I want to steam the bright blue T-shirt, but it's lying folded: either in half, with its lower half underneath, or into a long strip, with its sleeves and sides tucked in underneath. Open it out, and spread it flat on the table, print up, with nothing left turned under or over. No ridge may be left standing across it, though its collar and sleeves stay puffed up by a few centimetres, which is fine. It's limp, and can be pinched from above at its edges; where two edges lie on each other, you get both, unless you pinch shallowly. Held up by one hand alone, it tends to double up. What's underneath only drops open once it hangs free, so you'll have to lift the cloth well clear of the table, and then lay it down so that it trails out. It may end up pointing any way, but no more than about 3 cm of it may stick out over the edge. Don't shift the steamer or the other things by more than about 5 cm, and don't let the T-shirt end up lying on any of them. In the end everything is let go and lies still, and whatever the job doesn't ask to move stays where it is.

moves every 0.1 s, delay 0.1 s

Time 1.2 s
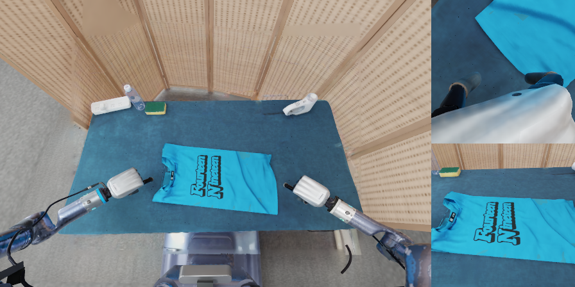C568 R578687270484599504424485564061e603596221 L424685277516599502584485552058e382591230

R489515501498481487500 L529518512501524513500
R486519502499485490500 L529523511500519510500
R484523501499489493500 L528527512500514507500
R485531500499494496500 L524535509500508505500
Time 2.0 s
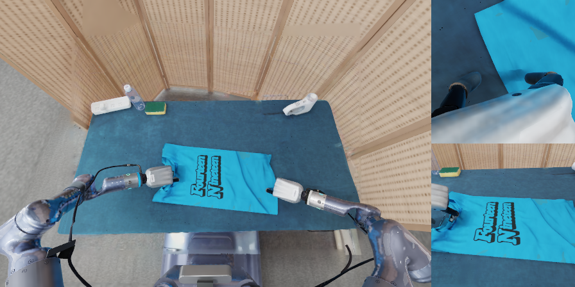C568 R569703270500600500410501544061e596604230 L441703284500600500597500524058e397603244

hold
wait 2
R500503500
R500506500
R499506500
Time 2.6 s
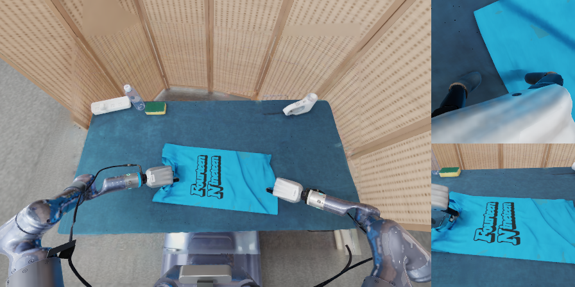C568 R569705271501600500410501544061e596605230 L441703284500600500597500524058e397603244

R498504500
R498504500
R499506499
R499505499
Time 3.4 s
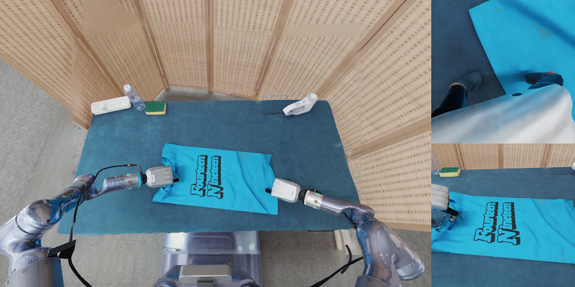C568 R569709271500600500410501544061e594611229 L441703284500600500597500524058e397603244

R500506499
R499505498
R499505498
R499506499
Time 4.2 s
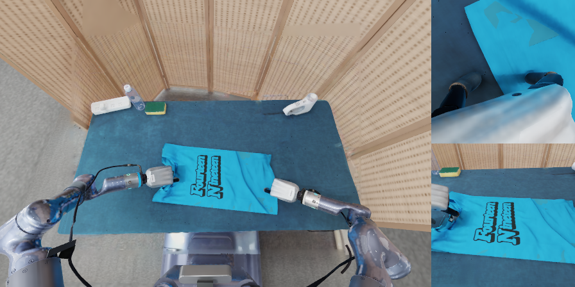C568 R569711271500600500411500545061e593615228 L441703284500600500597500524058e397603244

hold
hold
hold
R500504499500500500460
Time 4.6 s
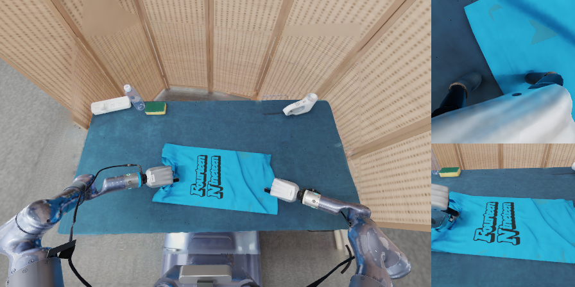C568 R569711271500600500410500545061e593616228 L441703284500600500597500524058e397603244

R500506499500500500460
R500508498500500500469
R499504498500500500483
R499502498500500500495
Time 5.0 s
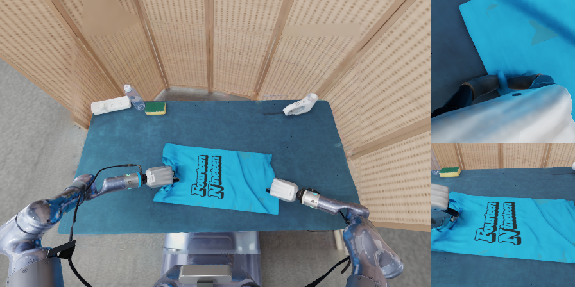C568 R569713272500600501411500545009e592618227 L441703284500600500597500524058e397603244

R500502498500500500495
R500502499500500500495
hold
hold
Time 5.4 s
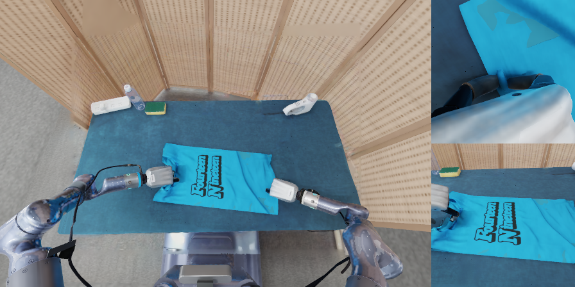C568 R569713272500600501410499545009e592619227 L441703284500600500597500524058e397604244

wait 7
L500503500
L500505501
L500507500
L500506500
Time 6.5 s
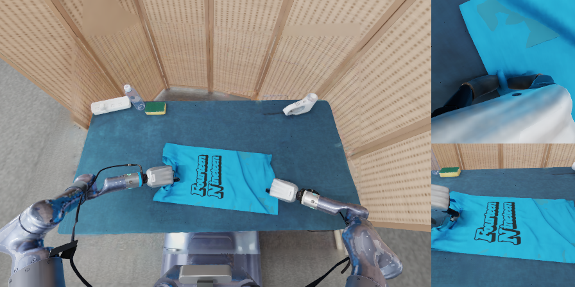C568 R569713272500600501410499545009e592619227 L441705285500600501597500524058e398605244

L500506499
L500506500
L500507499
L500506499
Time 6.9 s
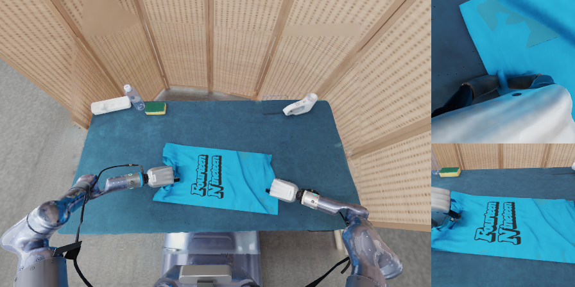C568 R569713272500600501410499545009e592619227 L441707285500600501597500524058e399608244

L500506499
L500506500
L500507499
L500507499
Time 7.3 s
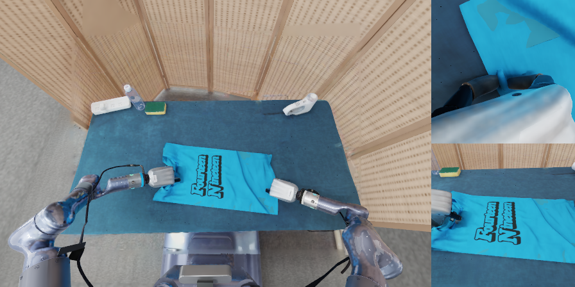C568 R569713272500600501410499545009e592619227 L441710285500600500597500524058e400611243

L500507499
L500505499
L500500500
L500500500
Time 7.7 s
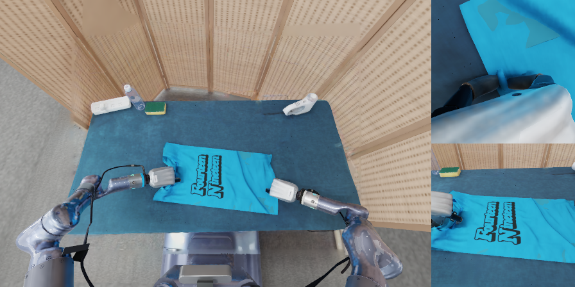C568 R569714272500600501410499545009e592619227 L441711285500600501597499524058e401614242

hold
hold
hold
L500503500500500500460
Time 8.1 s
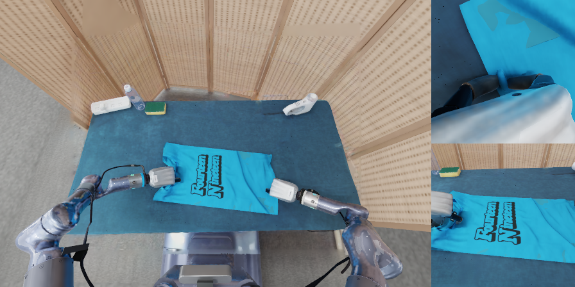C568 R569714272500600501410499545009e591619227 L441711285500600500597500524058e401614242

L500506500500500500460
L500506499500500500473
L499504500500500500485
L498503500500499500485
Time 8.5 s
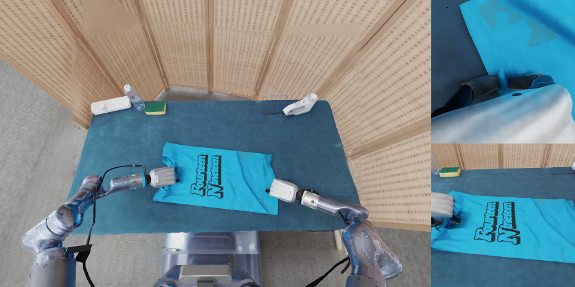C568 R569713272500600501410499545009e591619227 L441712285501600501597499523019e402616242

L498502500500499500485
L498502499
L498502499
L498502499
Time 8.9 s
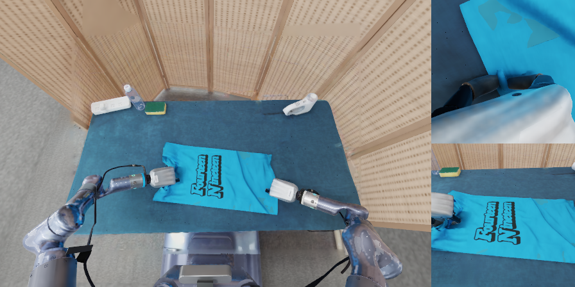C568 R569714272500600501410499545009e591619227 L441712285501600501597499524019e402617242

L498502499
L498502499
L498502500
L498502500
L498502499
L498502499
R500489500 L498492500
R500477501 L497482501
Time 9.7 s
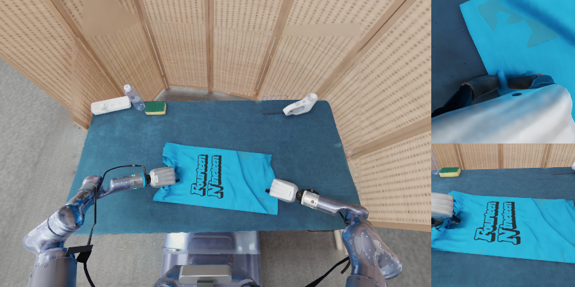C568 R569713271500600500410500545009e593615228 L441712284501600500597499523019e401614242

R500464508 L497470507
R500459512 L497463511
R501474511 L497475509
R501490507 L497491506
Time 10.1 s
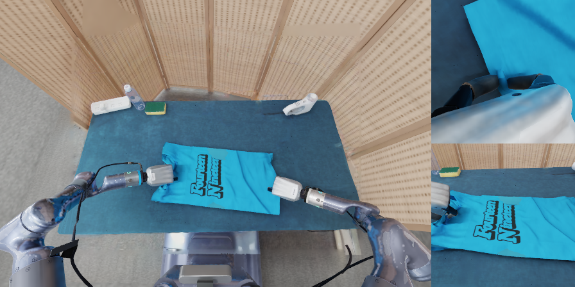C568 R568701273500600500410500544009e596602231 L441700286501600500597499523018e398604245

R500497503 L497500503
R500497503 L498500503
R501497503 L498500503
R501497503 L498500503
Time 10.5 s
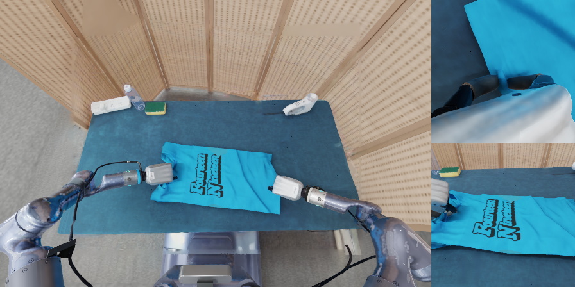C568 R568701273500600500410500544009e596601231 L441701286501600500597499523018e398602245

R500498503 L498499503
R500499502 L498499502
L499500502
L499500501
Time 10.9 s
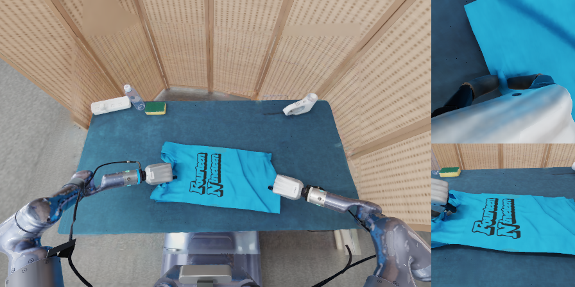C568 R568700273500600501410500545009e596601231 L441700286501600500597499524018e398602245

hold
hold
R500482511501499500495 L499483510502499500490
R499465522503499500495 L498465519504499500490
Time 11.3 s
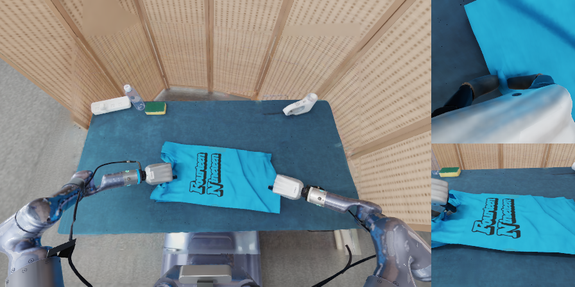C568 R568698275500600501410500544009e596598232 L440699287501600501597499524018e398599245

R498458529505499500495 L498455526506499499490
R497459527505499500495 L498456525505499499490
R497459527506498500495 L499457524506500500490
R497459527506499500495 L499457525507500500490
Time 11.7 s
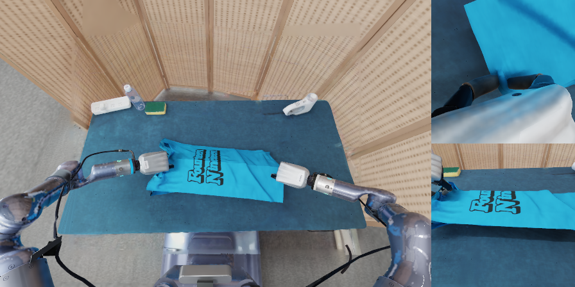C568 R568680287500600509410496543009e595587234 L440681298501600509597497526018e397588246

R497460527507499499495 L499458525507500499490
R498460527507499499495 L500459525508500499490
R498460526507499500495 L500458525508500499490
R498459527507499500495 L500457524507500499490
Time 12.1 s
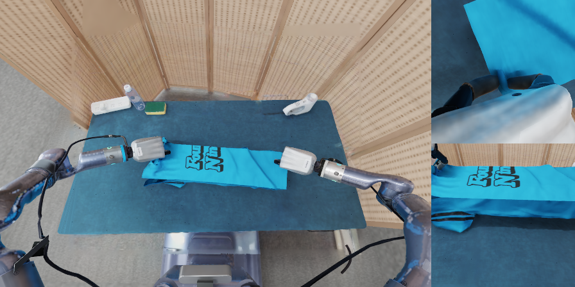C568 R567664298501598519409493541009e593578235 L439664308502598519596493526018e397578246

R498457525507499500495 L500455523507500499490
R498456523507499499495 L501454521507500499490
R499456521506500499495 L501454520506500500490
R499455522506499500495 L501454520506501500490
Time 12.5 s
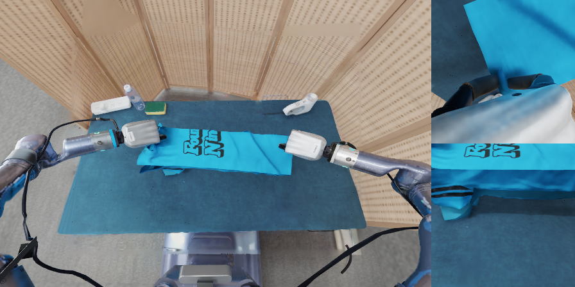C568 R567646308502596528409490540009e591570235 L438646317502596527596490527018e399571245

R498455522506499500495 L501454519507501500490
R497456521506499500495 L501455518507501500490
R498475512504499500495 L501473510504501500490
R498493503 L502492503
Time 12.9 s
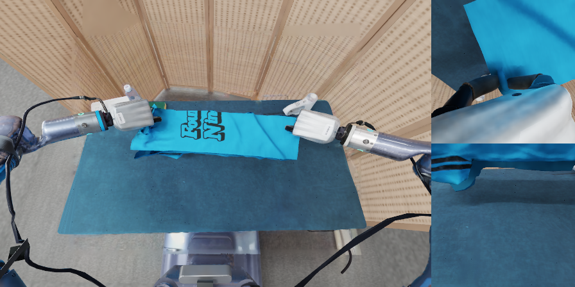C568 R567629316502593536409487539009e589566235 L438629325503593536596487526018e400566244

R498503498 L502502498
R498503498 L502502498
R498502498 L502502497
R498502498 L502502497
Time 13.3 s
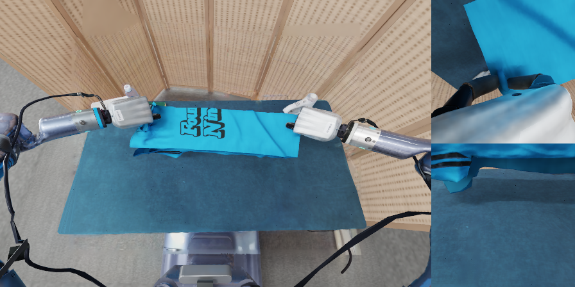C568 R567629316502593536409487539009e589566235 L438630325503593535596488526018e400565244

R498502498 L502501498
R498501498
hold
L502499499
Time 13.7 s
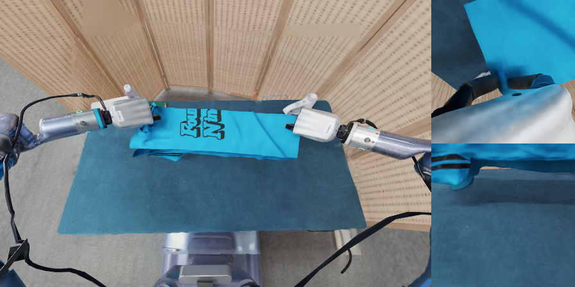C568 R567630316502594535409487539009e589566235 L438630325502594535596488525018e400565244

hold
hold
hold
hold
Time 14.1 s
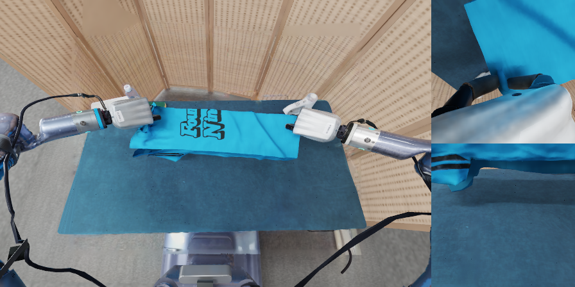C568 R567630316502594535409487539009e589566235 L438630325502594535596488525018e400565244

hold
hold
hold
hold
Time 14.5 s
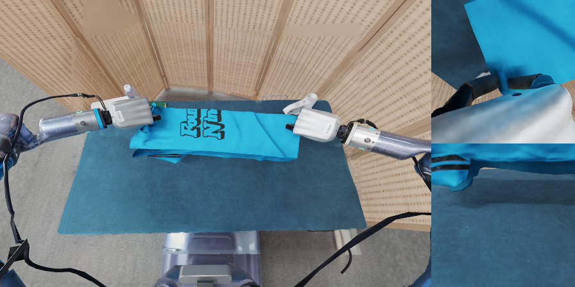C568 R567630316502594535409487539009e589566235 L438630325502594535596488525018e400565244

hold
hold
hold
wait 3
R500512492497500500495 L501512492498500499490
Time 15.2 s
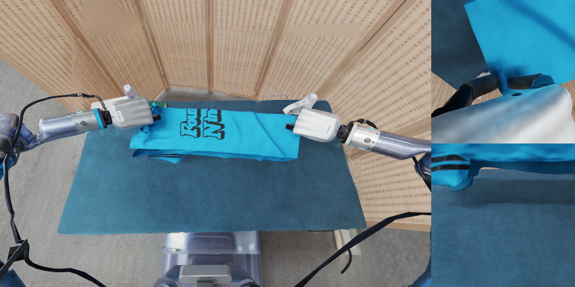C568 R567630316502594535409487539009e589566235 L438630325502594535596488525018e400566244

R501524483495500500495 L501524483496500499490
R501524483496500501495 L500523484495500499490
R501520480495501501495 L499519481494500499490
R500520475492501501495 L499521474492500500490
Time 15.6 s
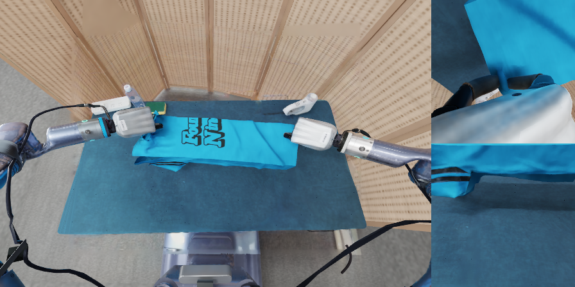C568 R567639309502596529409490540009e590566234 L439638318504595530596489525018e399566243

R500515479493500501495 L499518477493500500490
R500513477493500501495 L498515477493500501490
R499514471492500501495 L497517471491499501490
R499512475493500500495 L498514475492499501490
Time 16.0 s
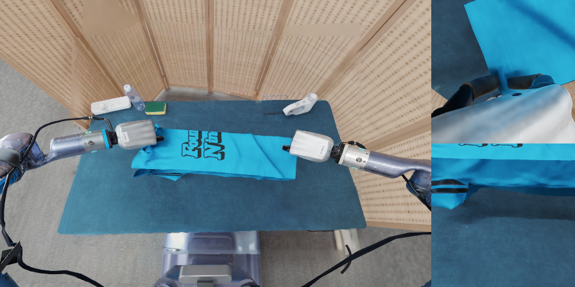C568 R567646298501598518409493541009e591565232 L439645307503598518596492526018e398564241

R499513476492500501495 L498515476492500501490
R499517473491500501495 L498518472491500501490
R499516476492500501495 L498517475492500501490
R500516477492500501495 L499518476492500501490
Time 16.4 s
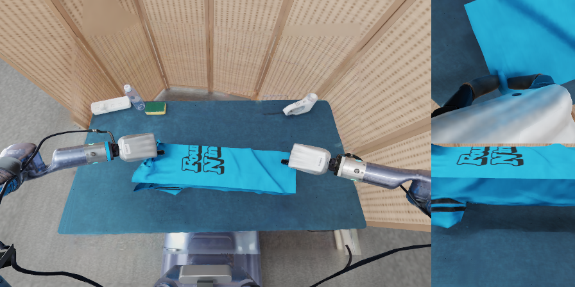C568 R567652288500600507409498541009e592564231 L439651297502600507596496527018e397563240

R500519474491500501495 L499521474491500501490
R499518476492500501495 L498519476491500501490
R499518477492500501495 L498520476491500501490
R499521474490500501495 L498523473490500501490
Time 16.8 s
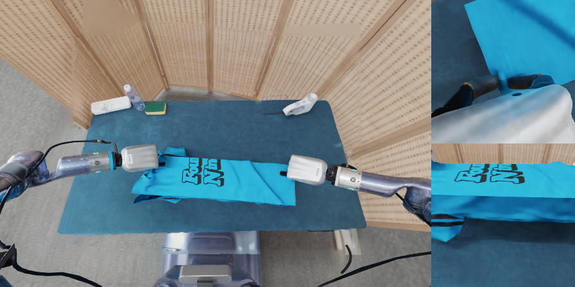C568 R567659278499600495409501541009e593566231 L439658288501600496596500527018e397564241

R499518477491500501495 L498521476490500501490
R499519478490500501495 L499521477490500501490
R499522475488500501495 L499524475488500501490
R499519479490500501495 L498521477489500501490
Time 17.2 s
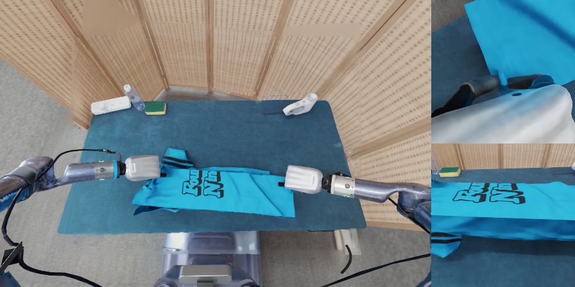C568 R567667268499598480409507541009e593571233 L438667278500598480596505526018e398568243

R499518478489500501495 L498520478489500501490
R500521475487500501495 L499523474487500501490
R500517480490500501495 L499519479490500501490
R499516479489500501495 L498519479489500502490
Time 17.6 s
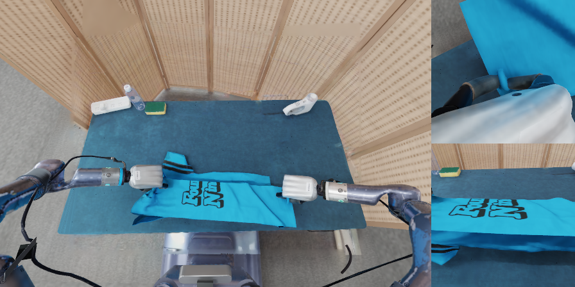C568 R567674260497594466409512539009e593577235 L439673269501594466596508525018e399573246

R499520474485500501495 L497524473485500503490
R500516481490499500496 L496519480490501503488
R505516486492500498496 L496514486492501502500
R506515485491501499500 L496514484490501502500
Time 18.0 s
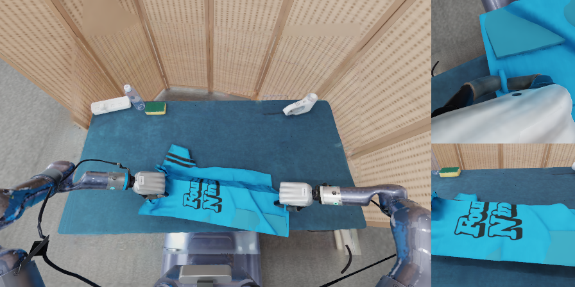C568 R566679252495587451409516537003e592583237 L439679262500587451596514524000e400578248

R504514484491500500500 L496515483491501502500
R500500500500500500500 L500500500500500500500
R500500500500500500500 L500500500500500500500
R502502500 L499502499
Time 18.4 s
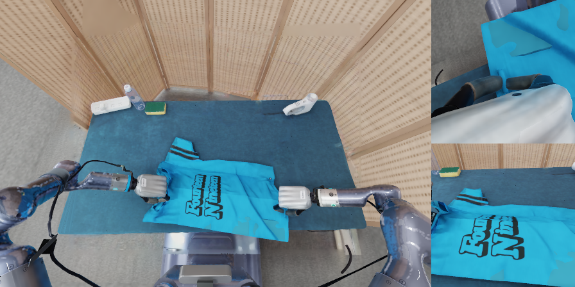C568 R565681249494584446408517536003e592587238 L440681259500584446596514523000e401581249

R503504498 L496505497
R503501499 L495503498
R503501500 L495503498
R503501500 L495503498
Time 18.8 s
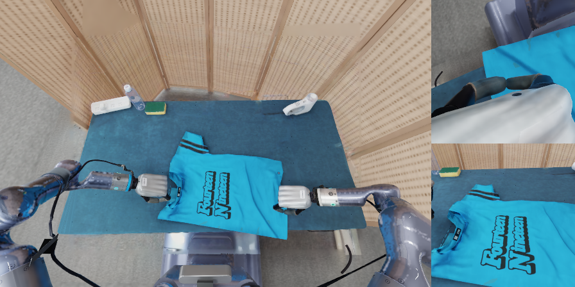C568 R565682249494583445408517536000e592587238 L441681259500584445596514523000e402582249

R503502500 L495503498
R503501500 L496502499
R502501500 L498502500
hold
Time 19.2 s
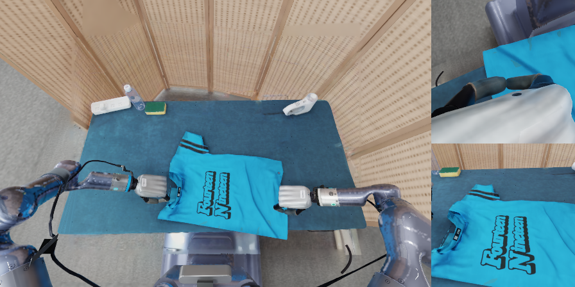C568 R566682249494583445408518536000e592587237 L440682259499584445596516522000e401581249

hold
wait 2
R505506498507500500540 L491498502505495500540
R510511496513501500540 L483496505511490500540
R512512495514503500540 L479494507512487500540
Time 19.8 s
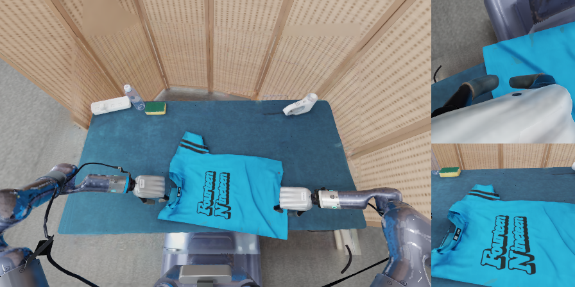C568 R568685248495588454408514537031e594587235 L436682259502588453595514529032e397579246

R512512497515502500526 L480493507512487500525
R512512497514502500514 L479494507512487500514
R511512497514502500506 L479494507512487500506
R509514496513502499500 L478494508511487500500
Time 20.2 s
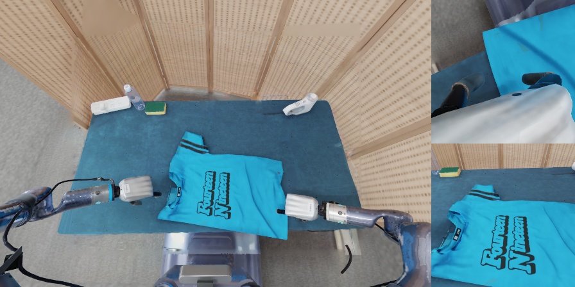C568 R574690247496597475409506540053e600590227 L427680262508596471588507546054e388575236

R508516495512502499500 L478493508510487500500
R507518496511501499500 L475493509511487501500
R507520497509501499500 L474493509510486502500
R504520498507500499500 L474494509509486502500
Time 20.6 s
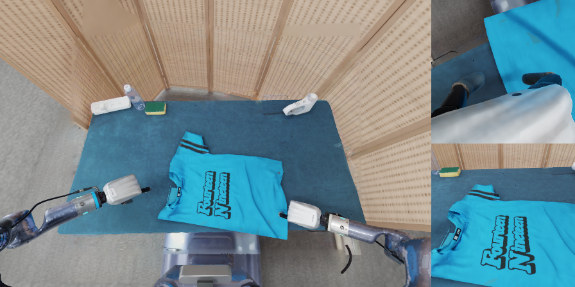C568 R578698245499600491409502542053e603596221 L417678265509599489579500562054e382573228

R502517498505500499500 L477495509507489502500
R500514499504500500500 L482496507505491502500
R500508500 L492496505504495501500
R499506501 L493497503503495500500
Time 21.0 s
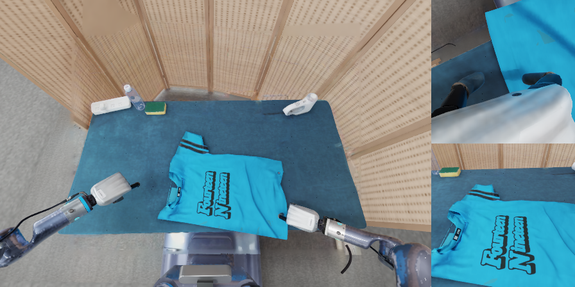C568 R579704243500600497409501541053e604603217 L409677268506600498571497571054e379573222

R500506502502500500500 L491498504503495501500
R499507501 L491498504503495501500
R499506501 L493498504502496500500
R499504502 L494498503502497500500
